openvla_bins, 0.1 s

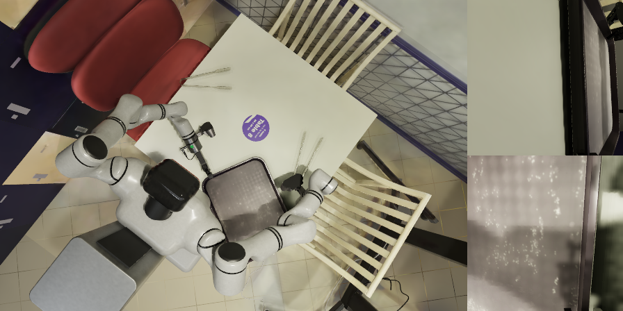R 243 268 1225, -22 53 82, 83 -34 45, 26. L -102 88 1232, 38 81 44, 19 40 -90, 6. Camera 1261, 1 -7 -100

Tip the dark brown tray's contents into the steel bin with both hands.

128 128 128 128 128 128 116 128 128 128 128 128 128 0
